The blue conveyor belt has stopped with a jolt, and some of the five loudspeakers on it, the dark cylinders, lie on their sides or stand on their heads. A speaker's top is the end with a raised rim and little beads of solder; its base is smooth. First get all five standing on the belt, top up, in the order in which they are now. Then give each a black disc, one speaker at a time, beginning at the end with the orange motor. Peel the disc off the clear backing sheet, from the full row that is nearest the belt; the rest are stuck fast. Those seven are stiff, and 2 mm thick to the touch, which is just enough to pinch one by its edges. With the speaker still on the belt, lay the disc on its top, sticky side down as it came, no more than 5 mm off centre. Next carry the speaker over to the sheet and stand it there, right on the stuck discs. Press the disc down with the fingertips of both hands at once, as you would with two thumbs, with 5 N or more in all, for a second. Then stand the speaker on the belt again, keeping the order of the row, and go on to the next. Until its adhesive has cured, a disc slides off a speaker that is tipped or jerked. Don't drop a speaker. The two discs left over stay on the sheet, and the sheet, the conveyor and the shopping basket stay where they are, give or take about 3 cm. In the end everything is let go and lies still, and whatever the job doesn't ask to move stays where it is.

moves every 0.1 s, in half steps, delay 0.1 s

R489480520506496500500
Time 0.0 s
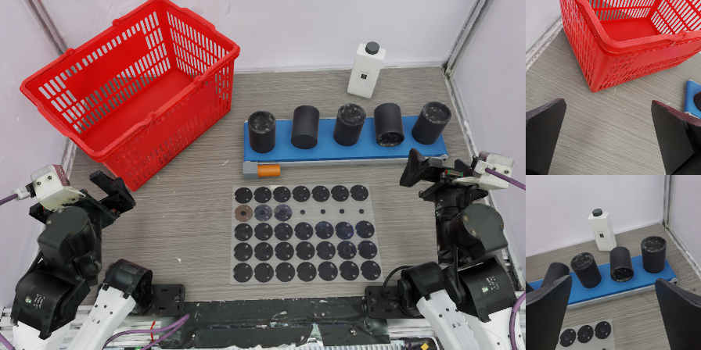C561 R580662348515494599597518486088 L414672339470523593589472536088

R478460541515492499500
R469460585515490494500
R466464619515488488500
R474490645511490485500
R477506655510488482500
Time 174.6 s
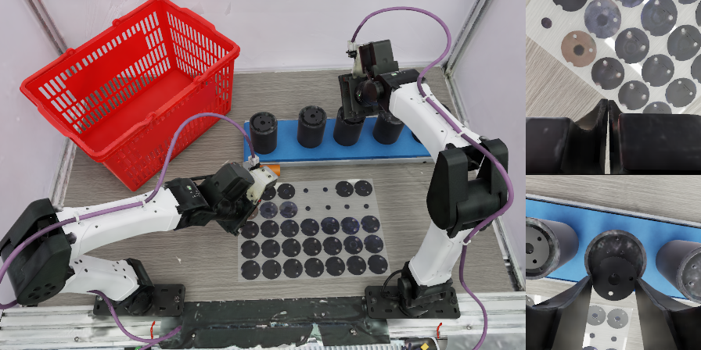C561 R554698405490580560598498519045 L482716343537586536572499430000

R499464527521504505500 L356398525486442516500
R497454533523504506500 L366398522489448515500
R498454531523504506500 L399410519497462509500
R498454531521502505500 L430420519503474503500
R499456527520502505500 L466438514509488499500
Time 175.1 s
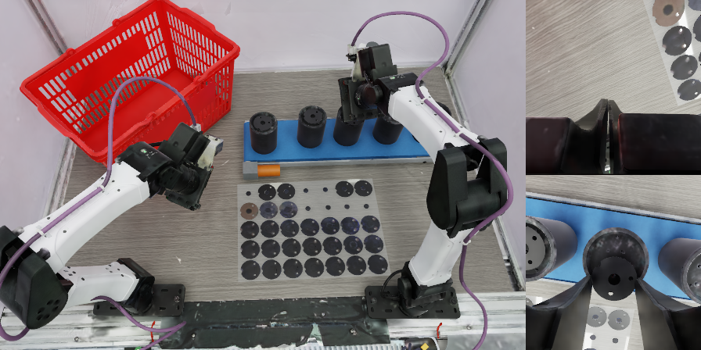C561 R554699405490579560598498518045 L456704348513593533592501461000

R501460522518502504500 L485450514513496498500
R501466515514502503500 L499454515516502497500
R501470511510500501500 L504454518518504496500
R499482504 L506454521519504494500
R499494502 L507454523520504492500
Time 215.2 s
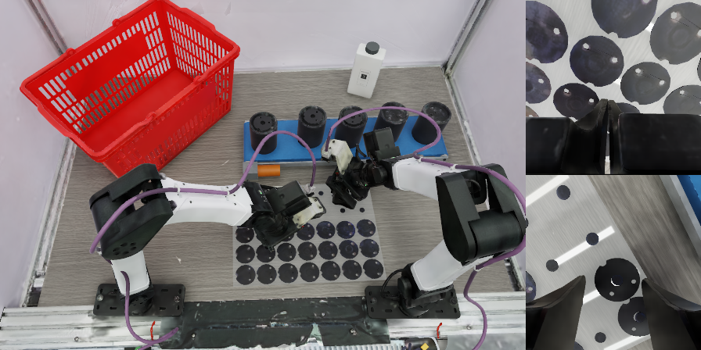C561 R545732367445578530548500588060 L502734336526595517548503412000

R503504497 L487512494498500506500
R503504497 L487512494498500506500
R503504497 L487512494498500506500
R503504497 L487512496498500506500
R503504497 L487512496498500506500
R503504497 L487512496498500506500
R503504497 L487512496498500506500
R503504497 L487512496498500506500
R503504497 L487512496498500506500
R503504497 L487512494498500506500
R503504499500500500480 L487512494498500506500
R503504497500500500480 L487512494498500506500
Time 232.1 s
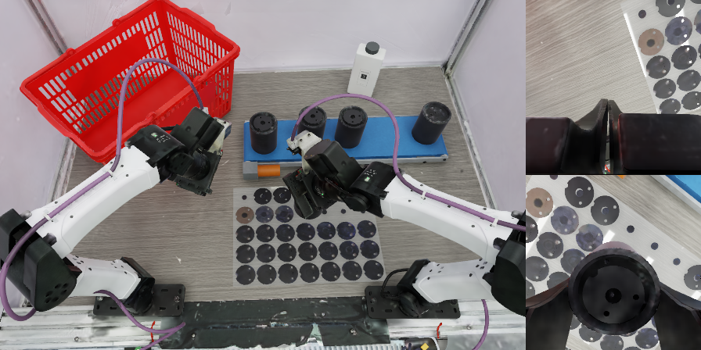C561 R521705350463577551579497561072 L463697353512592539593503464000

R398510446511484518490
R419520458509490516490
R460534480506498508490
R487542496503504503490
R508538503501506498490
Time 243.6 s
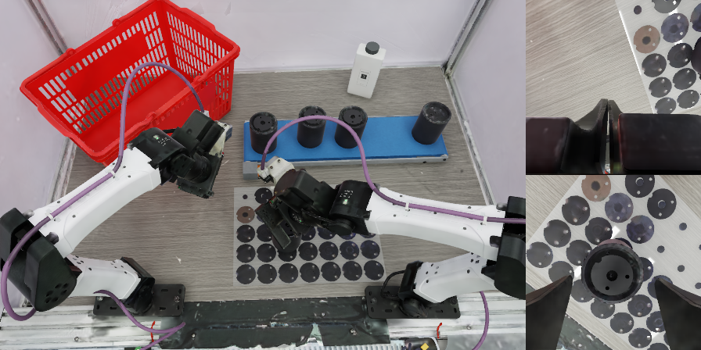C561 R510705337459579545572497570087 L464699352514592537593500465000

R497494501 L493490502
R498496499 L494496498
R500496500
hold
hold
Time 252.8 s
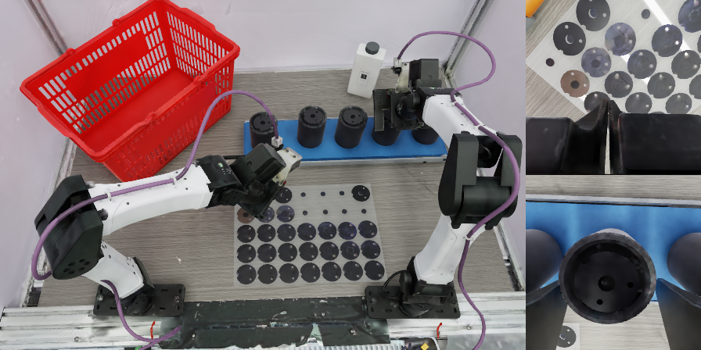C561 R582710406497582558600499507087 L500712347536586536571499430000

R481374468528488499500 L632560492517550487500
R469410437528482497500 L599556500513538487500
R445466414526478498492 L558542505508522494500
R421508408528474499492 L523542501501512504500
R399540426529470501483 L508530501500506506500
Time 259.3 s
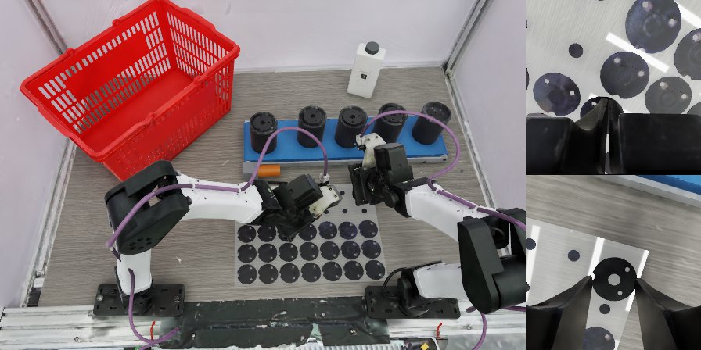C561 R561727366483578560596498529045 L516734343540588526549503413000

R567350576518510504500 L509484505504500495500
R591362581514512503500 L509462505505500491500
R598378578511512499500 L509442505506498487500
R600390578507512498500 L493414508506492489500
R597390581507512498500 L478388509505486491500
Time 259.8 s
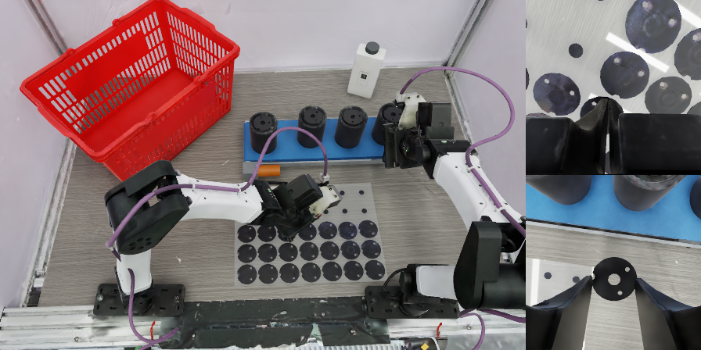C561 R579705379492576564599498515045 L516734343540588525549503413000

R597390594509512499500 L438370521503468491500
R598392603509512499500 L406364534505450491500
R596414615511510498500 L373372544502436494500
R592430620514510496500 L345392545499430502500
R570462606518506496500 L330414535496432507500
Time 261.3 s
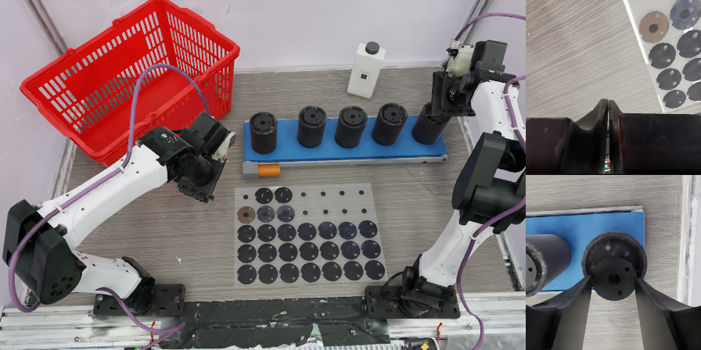C561 R608699406503579561600498498045 L463702350510595530592503461000

R499466521516498497500 L499458523520494492500
R499468515513498498500 L499462521517494493500
R499472508511498498500 L501474517512494496500
R499478504507500498500 L501492511505496497500
R499490502 L501504504
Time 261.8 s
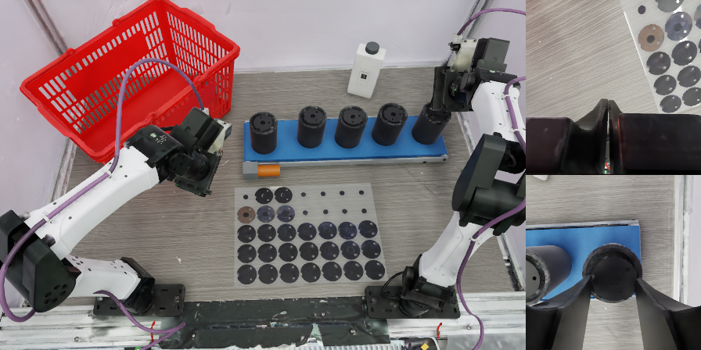C561 R608696409504575566600497498045 L463697352513592538593503463000

L501506503
R501510498 L502506501
R499510497 L502506501
R499510497 L502506501
R499510497 L501506498
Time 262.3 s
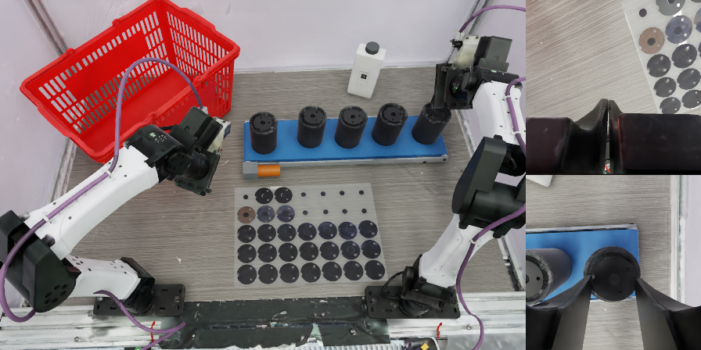C561 R608694409504573568600496498045 L463696353513591539593502464000

R499510497 L501506498
R501510498 L499506497
R501508498 L499506496
R501508498 L499506496
R496520499493500502500 L499506496
R492530499488500504500 L499506496
R494536500488500504500 L499506496
R495536503488500504500 L499504497
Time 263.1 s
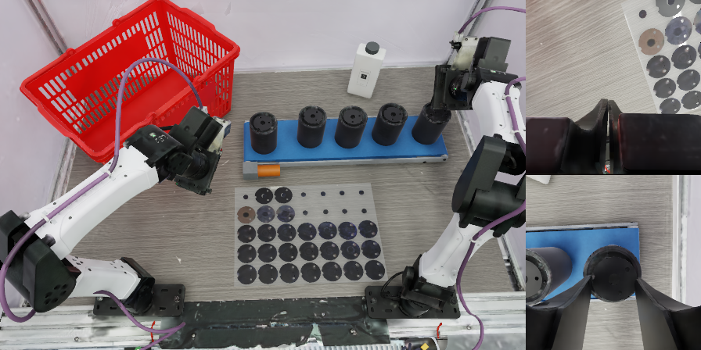C561 R608696409503575566600497499045 L463697353513591539593502464000

R497524503493500502500
R499514504496500501500
R499506504
R498504506
R499502504
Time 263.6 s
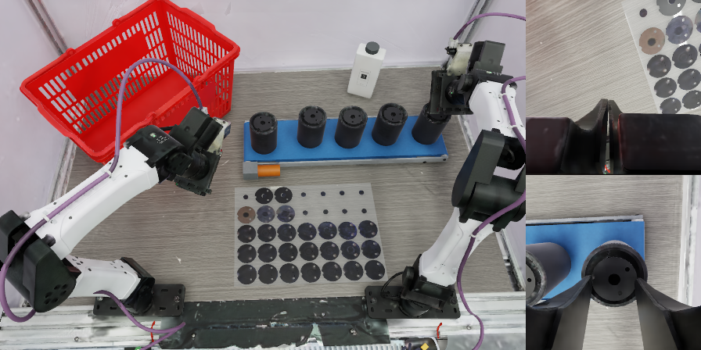C561 R608700409502578563600498499045 L463697353512591539593502464000

R499502504
R499500504
R499500504
R499500504
R501498504
R501496503
R503492503
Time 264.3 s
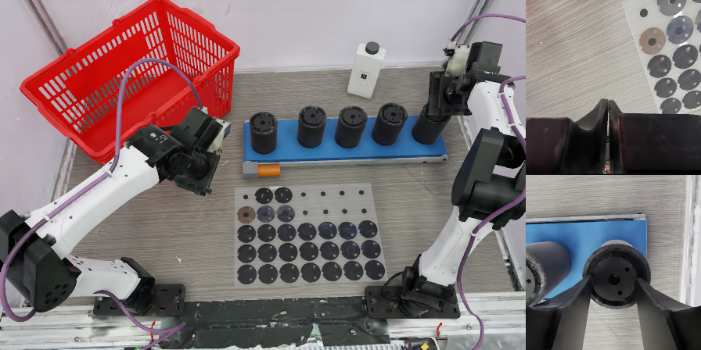C561 R607702409502579562600499499045 L463697353512591539593503464000

R503492503
R503494503
R501496503
hold
hold
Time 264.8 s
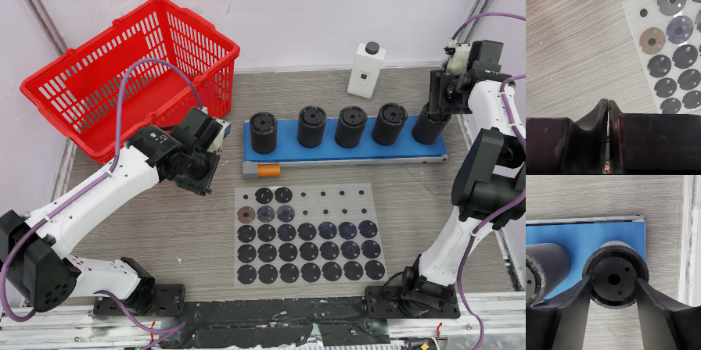C561 R608701409502578562600498499045 L463697353512591539593502464000

hold
R500500500499500502514
R500500500499500502507
R500500500500500500505
R500500500
hold
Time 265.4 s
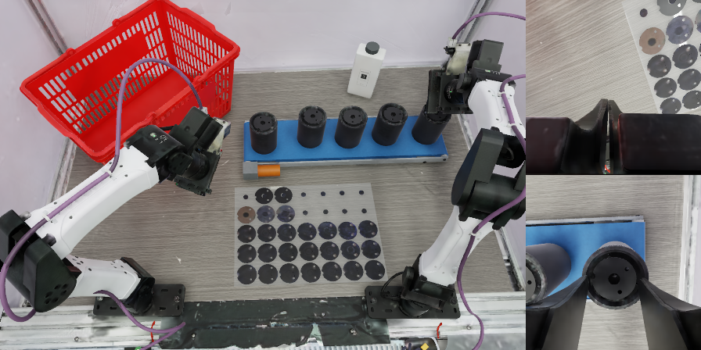C561 R608701409502578562600498499053 L463697353512591539593502464000

hold
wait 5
R500500500500500500535
R500500500500500500535
R500500500500500500525
hold
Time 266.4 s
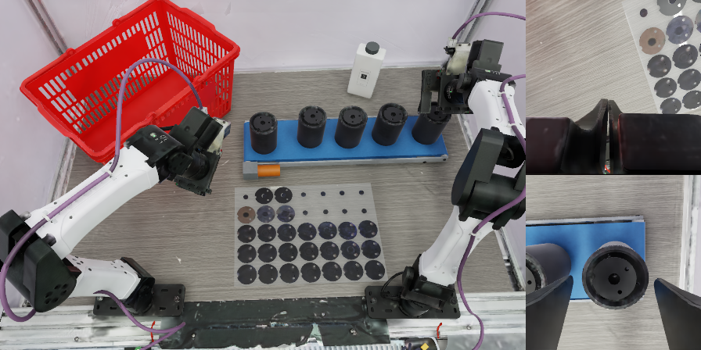C561 R608701409502578562600498499086 L463697353512591539593502464000

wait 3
R502508507504500499500
R506514513507500498500
R507526511
R504540506
R503550499499500502500
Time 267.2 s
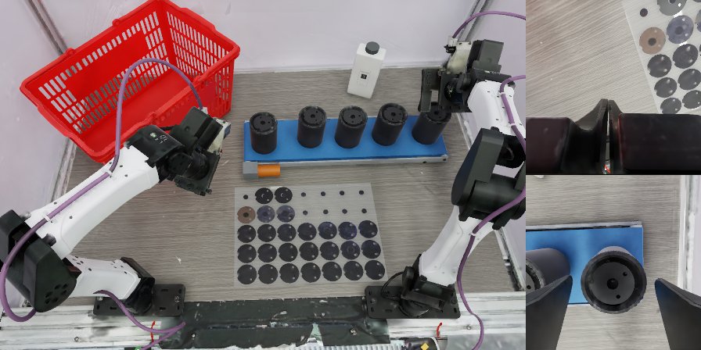C561 R608701410503577564600497499087 L463697353512591538593503464000

R503550497
R503546499
R499544496497500501500
R497540495
R500538494
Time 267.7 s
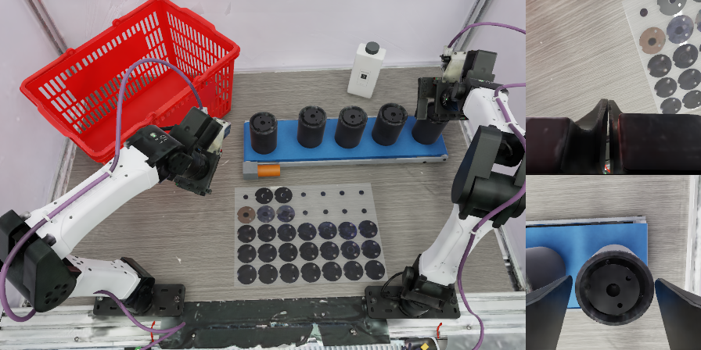C561 R608707410502578563600498499087 L463697353512591538593503464000

R501532492
R502524494
R501516498499500502489
R503514499499500502489
R501514498499500502492
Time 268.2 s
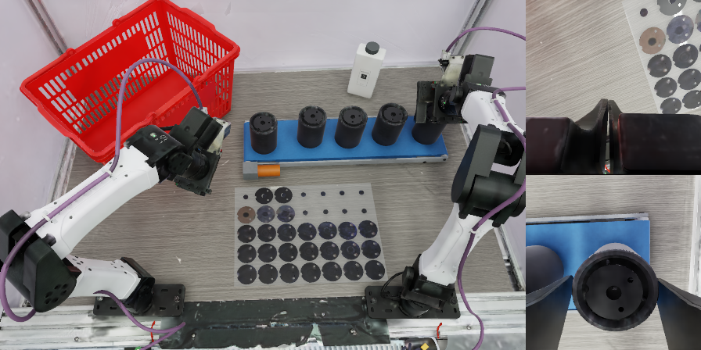C561 R608710409502578562600498499081 L463697353512591538593503464000

R501514498
R499510497
R499510497
R499508497499500502485
R499504497500500500485
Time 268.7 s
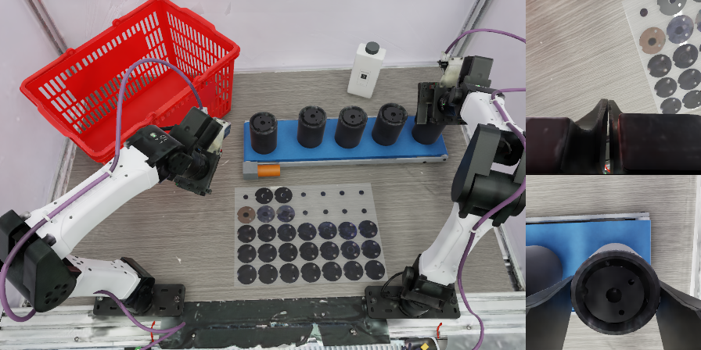C561 R608711409502578562600498499075 L463697353512591538593503464000

R498502499500500500489
R496502499500500500490
R499502497498500499490
R499502497500500500490
R499490496
R498480493
R496458488
R495438484500496500490
R478426452501490498490
R461412423501482498490
R432414395504476495490
R418420386509470492490
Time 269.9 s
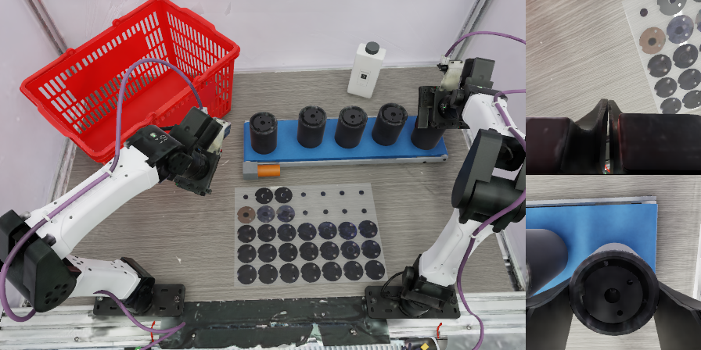C561 R605709402499581559600500501072 L463697353512591538593503464000

R401440386509468492490
R390460395506466494490
R383472408506468494490
R385478415507472492490
R381478426509474492490
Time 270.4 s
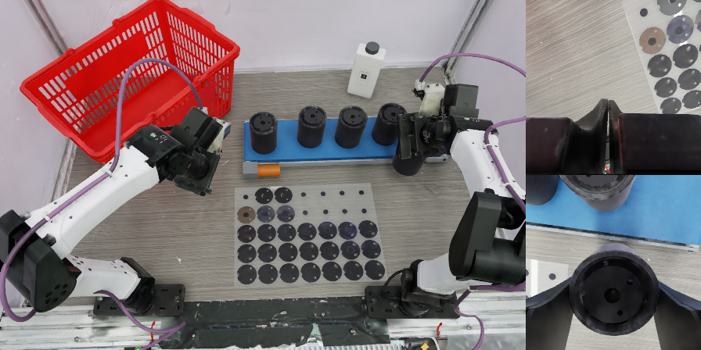C561 R585704380490580559598498519072 L463697353512591538593503464000

R383476433509480492490
R382476443510484495490
R380478449511486498490
R377480452511488499490
R376480456512488502490
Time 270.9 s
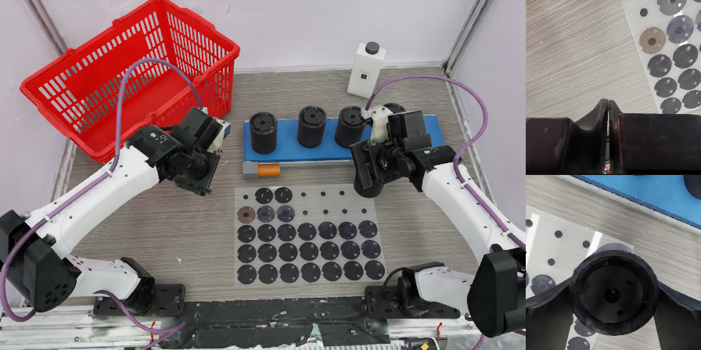C561 R558705365479580556591496540072 L463697353512591538593503464000

R374476461515488505490
R373474463518490510490
R366470465521488513490
R359468467520486517490
R357474462519484519490
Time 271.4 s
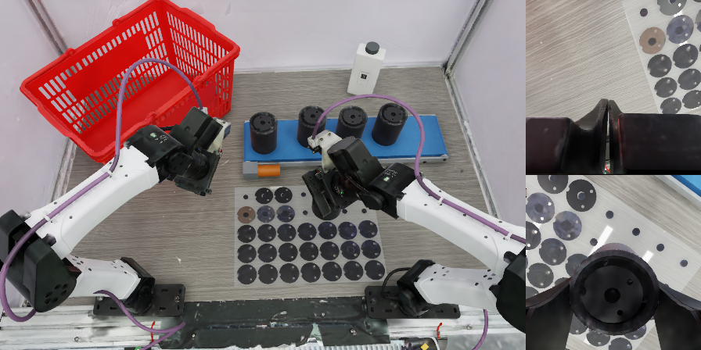C561 R531707351466579551582498558072 L463697353512591538593503464000

R356476458516482520490
R376480467518486521490
R392486476516490522490
R436500497514500515490
R471518509512504508490
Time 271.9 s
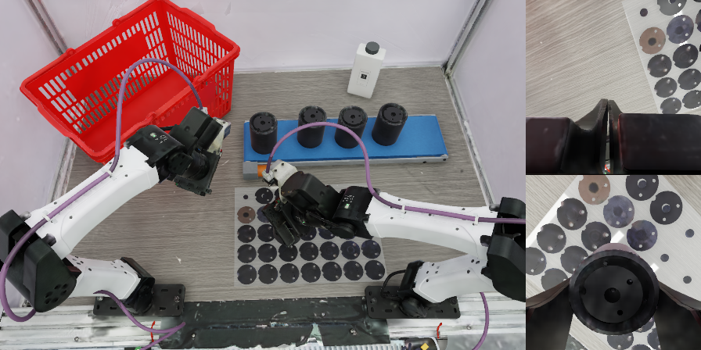C561 R510712338454577544570501572072 L463697353512591538593503464000

R501524511507506498490
R512518508504506493490
R510502508506506496490
R516508501504504493490
R516506501504504493490
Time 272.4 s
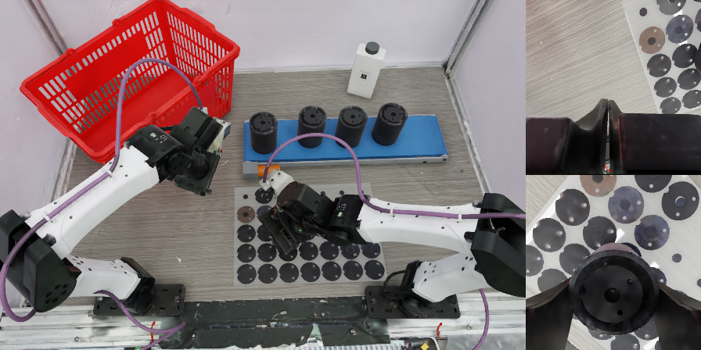C561 R510718337455578543570500572072 L463697353512591538593503464000

R517506499503504492490
R517506499503504492490
R517506499503504492490
R517506499503504492490
R517506499503504492490
R517506499501504492490
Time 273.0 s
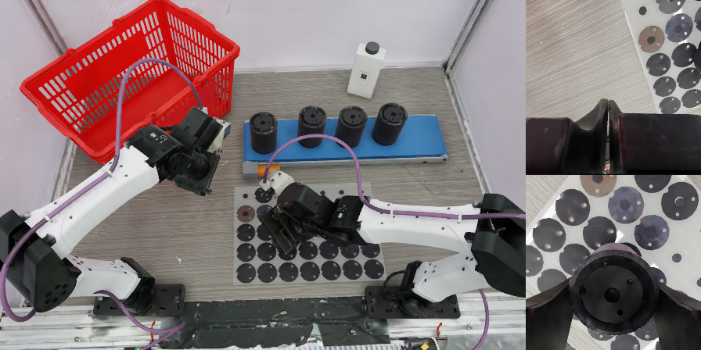C561 R509718337455577544570500571072 L463697353512592538593503464000

R516506501501504492490
R515506501500504494490
R515506501500502494490
R513506498500502494490
R511506498500500494490
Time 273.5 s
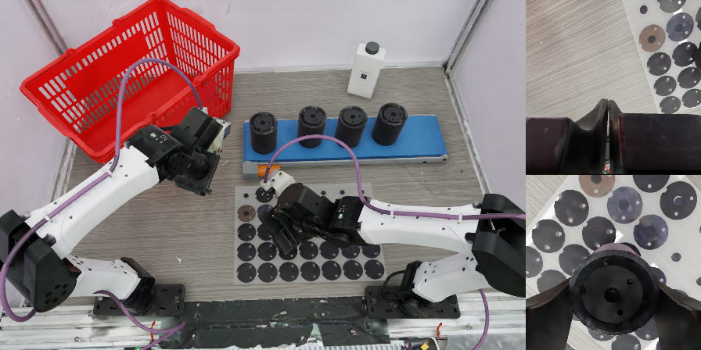C561 R510718337456577546571499570072 L463697353512592538593503464000

R509506499
R507506498
R505506497
R505506497
R505506497
R505506497
R503504497
R503504497
R505504497
R503504497
R503504497
R503504499
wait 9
R501502498498498499516
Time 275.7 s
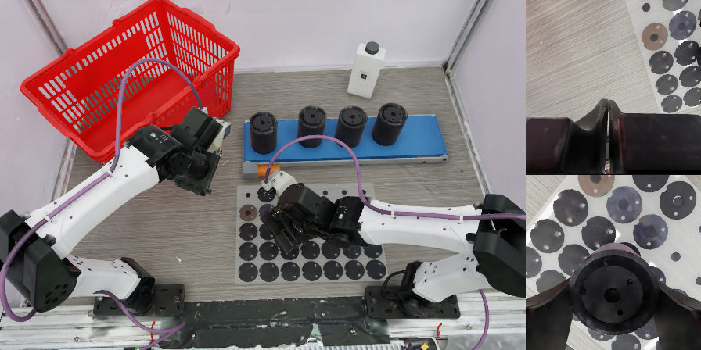C561 R511718337457578546572498570072 L463697353512592538593503464000

R501502498498498499516
R499500497500500500514
R471474509504502514500
R453458520509504524500
R452458522509504524500
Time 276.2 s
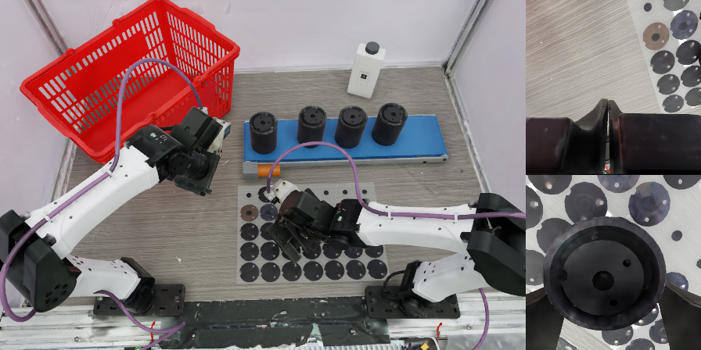C561 R517724334466584542570492571087 L463697353512592538593503464000

R453458520509504524500
R463444515506504519500
R480436508502504511500
R490404499497502508500
R501384490492500504500
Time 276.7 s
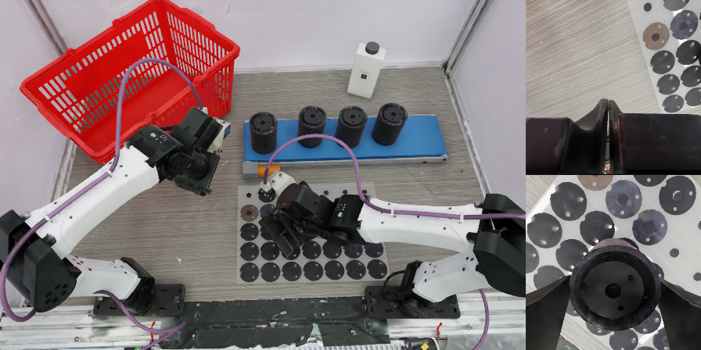C561 R512716337459579545571496571087 L463697353512592538593503464000

R505402485478514514500 L534498501500500487500
R510434484464526526500 L565496501500498475500
R524484485449540533471 L618494489495498452500
R525510487439546536471 L661492480490496431500
R520510486437548542460 L687486464482494416500
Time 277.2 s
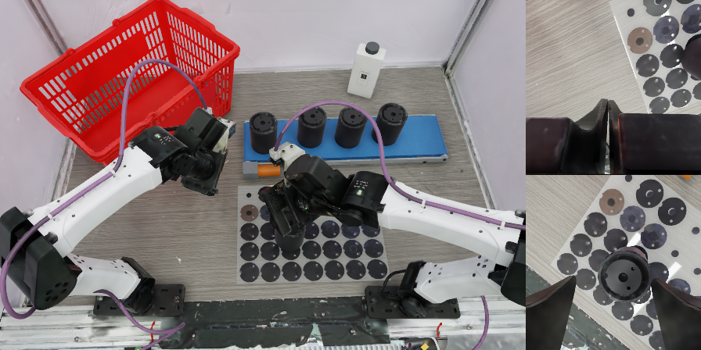C561 R510698339451576543578517560069 L471697352521590537593493464000

R517514482437546544472 L697480455476490408500
R514518484444542540460 L686490457477488418500
R508518490453538539472 L673500463479488430500
R508532488466526525473 L626520471482490458500
R511544487477516511487 L586534476486492480500
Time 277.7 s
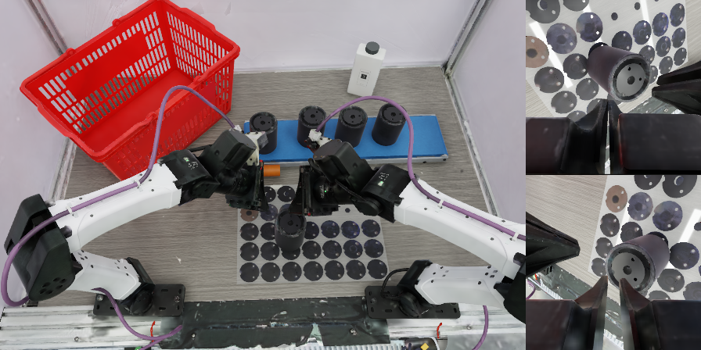C561 R514698340444575536583550526009 L499702343554580527584454471000

R507538485486506504500 L551518488491494489500
R506528489491502501500 L531504496497494490500
R503518492493502502500 L520492503501496490500
R504518493 L516490503501496492500
R505518491 L514492503503498492500
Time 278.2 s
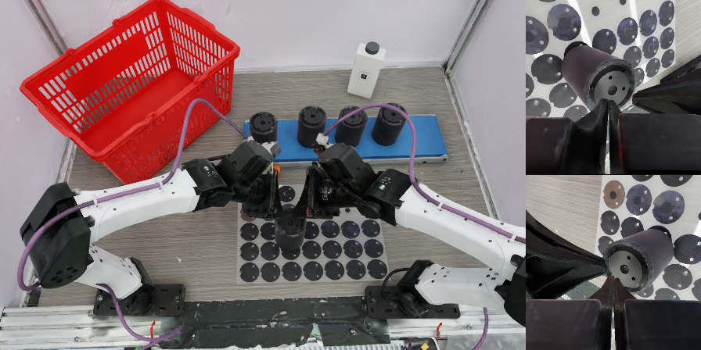C561 R515701339443575534582554518000 L506706340556579524582449476000

R505520491 L513492500502498494500
R505518491 L511494499502498494500
R504510495 L506496500
L504498501
hold
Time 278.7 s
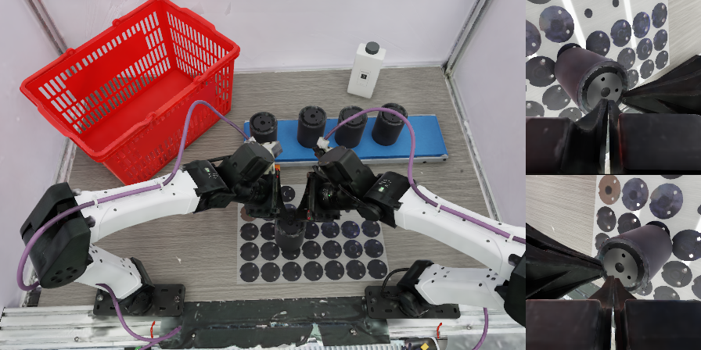C561 R515703338444576533582554516000 L508706340558578525581447476000

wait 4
R502510501497500495500 L498508499499502504500
R501518503494500492500 L500516500496504507500
R501526503491500490500 L500524500495504509500
R501534503489500488500 L500532500494504511500
R502532501489500488500 L500528500494504511500
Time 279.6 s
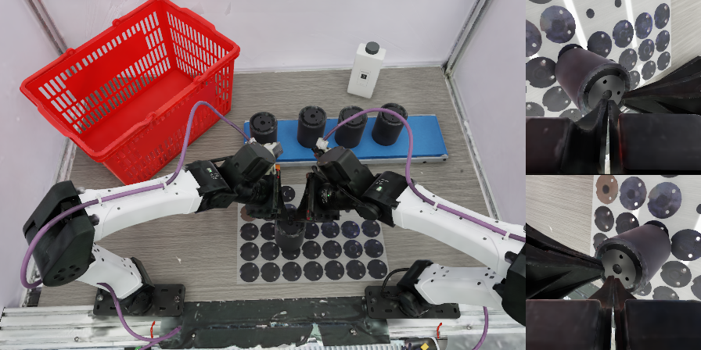C561 R515705338445577531583553515000 L508708340557579524582448477000

R502528501491500490500 L500524500495504509500
R505526497493500489500 L496522499495504509500
R510526497493500489500 L492522497497504509500
R513528494494500487500 L489528494496504513500
R516534491492500487500 L485534493495504515500
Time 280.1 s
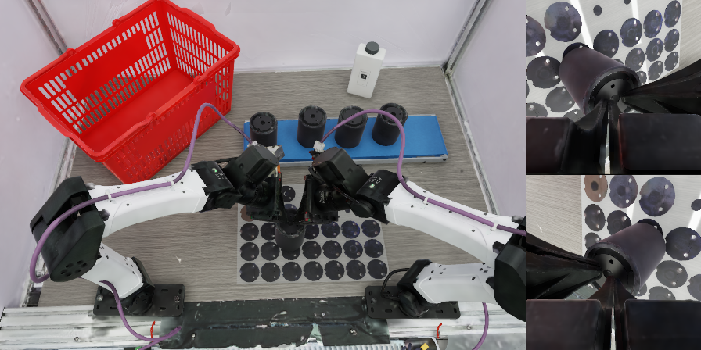C561 R516708338447580529585551513000 L508711340555581522583449478000

R516532491492500487500 L485532493493504515500
R516532491492500487500 L485532493493504515500
R516532491492500487500 L485532493493504515500
R516532491492500487500 L486532491493504515500
R516532491492500487500 L485532493493504515500
R516532491492500487500 L485532493493504515500
R516530491492500487500 L485532493493504515500
R516530491492500485500 L486532491493504515500
R516530489492500485500 L486532491493504515500
R518530491492500485500 L486532491493504515500
R518528491494500485500 L485532493493504515500
R518528491492500485500 L485532493493504515500
R518528491494500485500 L485532493493504515500
R520530492492500485500 L486532491493504515500
R518528491494500485500 L486532491493504515500
R518528491492500485500 L485532493493504515500
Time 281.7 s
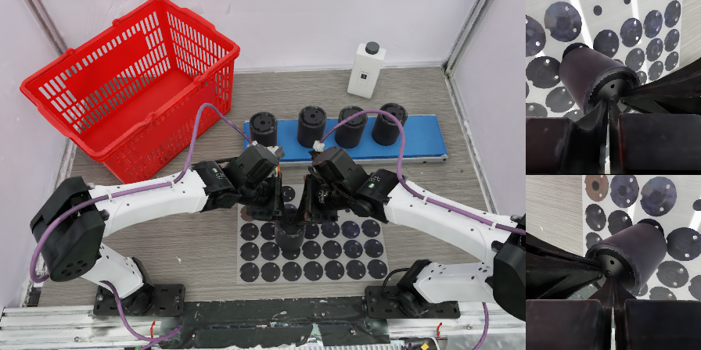C561 R515708338447580528585552513000 L508711340555581522583449478000

R518528491492500485500 L484532492493504515500
R518528491492500485500 L485532493493504515500
R518528491494500485500 L486532491493504515500
R518526491494500487500 L486532491493504515500
R518528491494500485500 L485532493493504515500
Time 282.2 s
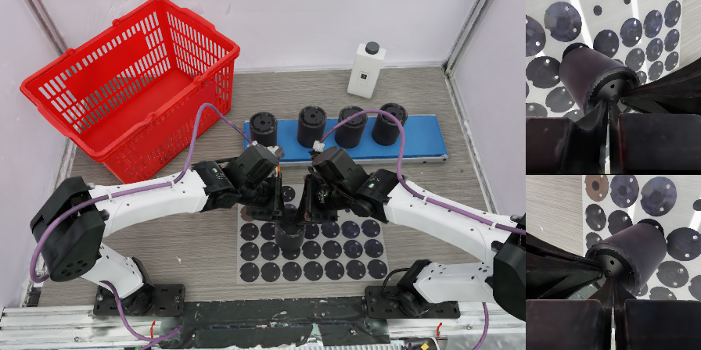C561 R515708338447580528585552513000 L508711340555581522583449478000

R518530491492500485500 L485532493493504515500
R518530489492500485500 L485532493493504515500
R518530491492500485500 L486532491493504515500
R518528491494500485500 L486532491493504515500
R499494502502500501500 L504494501501502498500
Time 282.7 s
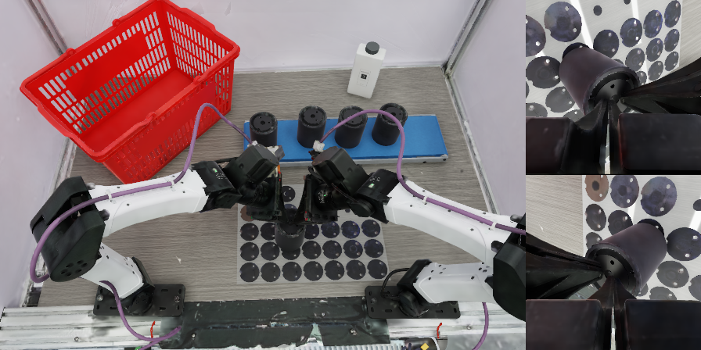C561 R515708338447580528585552513000 L508711340555581522583449478000

R479456512511500516500 L520458509508500484500
R489448509515500518500 L513446506510500482500
R496436505520500517500 L502436501510500482500
R506438506528494505519 L472436501510502491500
R511448510530488491519 L447446501508502501500
R507470511545468467540 L399478510511504525500
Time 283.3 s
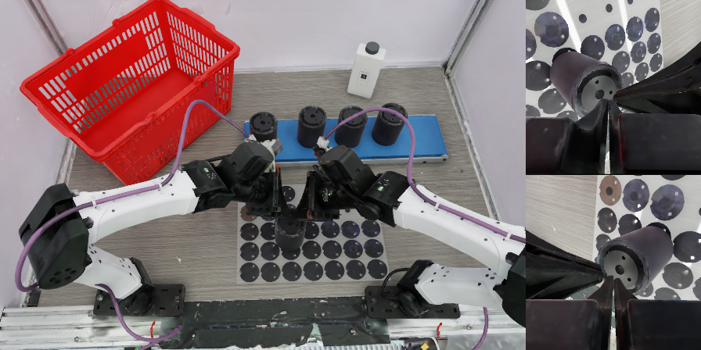C561 R515703339443575533582554517010 L508703341561575527579444475000

R499476510558452448529 L359502524517504544500
R482472511570438442540 L336508535521508564500
R478474514574436438531 L326504540522512577500
R484490511563444450536 L327492538518514584500
R485500508551454460521 L330478540516516584500
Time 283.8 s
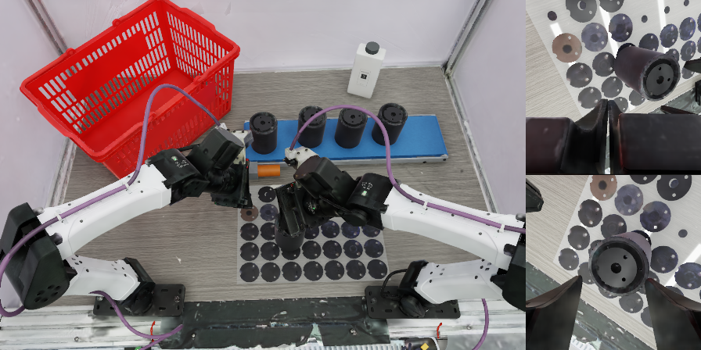C561 R513704336454580539581520555071 L485701347540585535591469472000

R490494511536472476511 L359480530509514566500
R491484514525484489500 L388486519504512550500
R492478516518492498500 L429494505499510534500
R490474516514496503500 L458492500499508521500
R489474513511498504500 L478488501500508513500
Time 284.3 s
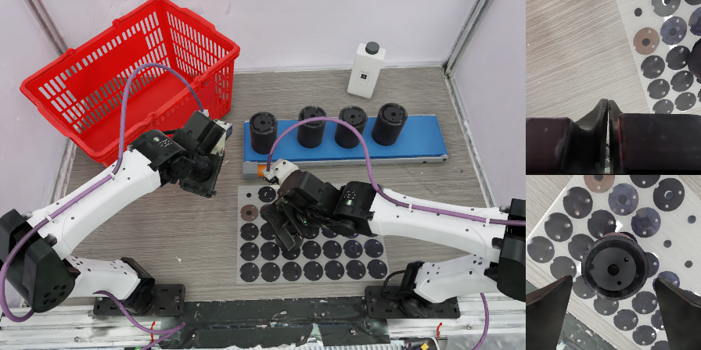C561 R513707336460581543572499569087 L465699352515591539594499467000

R487474513511498506500 L487486502499504508500
R486474510508498507500 L489486502500504506500
R485476508506498506500 L490486503
R487478506504500506500 L492488504
R488480504504500506500 L493496502
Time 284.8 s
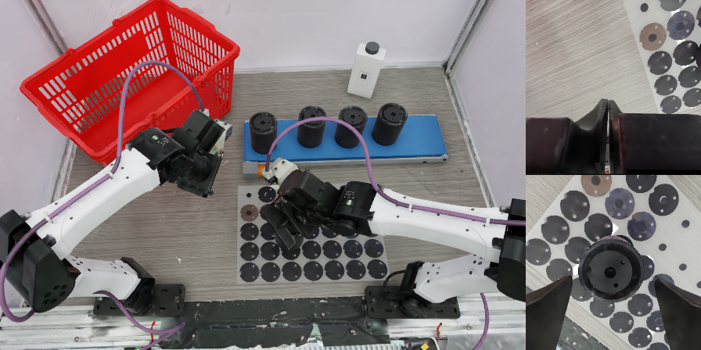C561 R513706337460580545571497570087 L464698353513591539593502464000

R493486502 L496500501
R498494499
hold
hold
hold
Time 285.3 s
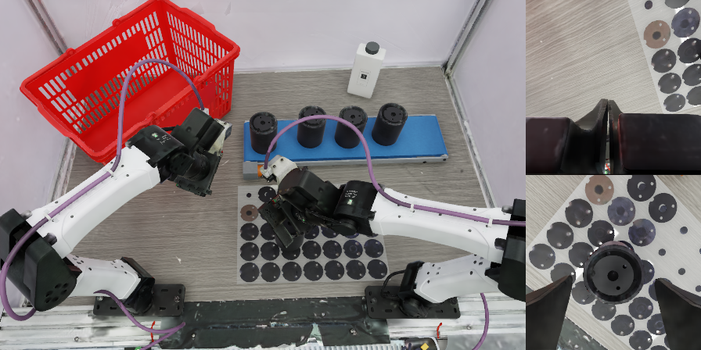C561 R511704337458578546571497570087 L463697353511592538593503463000

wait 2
R492508504501500504500
R485516508501500509500
R487528506502500507500
R495544503
R506560496
R510566495496500494500
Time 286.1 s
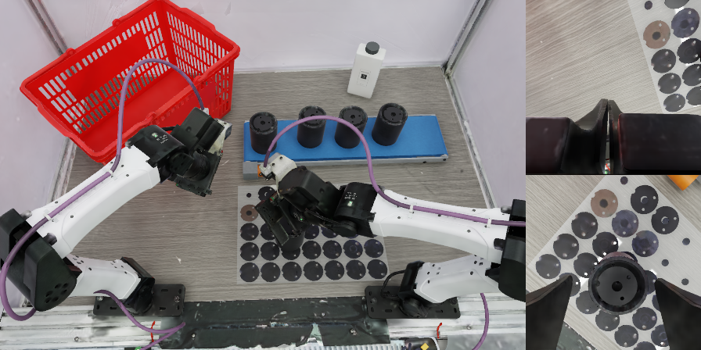C561 R509704339454574548571499570087 L463697353512592538593503463000

R510566495496500494500
R510566495494500492500
R513566494494500492500
R515564492494500492500
R520562492493500489500
